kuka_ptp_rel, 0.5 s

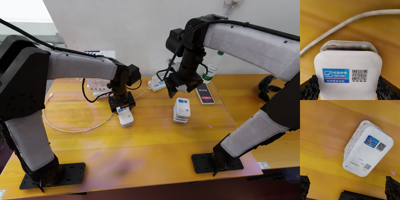R joints 30 92 87 -85 0 12, 240 -171 177, -1 -1 -100, 30 -95 1, 85. L joints -43 111 77 -56 0 -62, 254 75 37, -2 1 -100, 32 -95 -1, 63. Camera -90 2 553, 62 -10 -78, -8 -99 6

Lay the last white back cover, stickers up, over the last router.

R: GRIP(86.3)
L: PTP_REL {A1 0.00, A2 -0.10, A3 0.07, A4 -0.19, A5 0.00, A6 0.02}
L: GRIP(56.0)
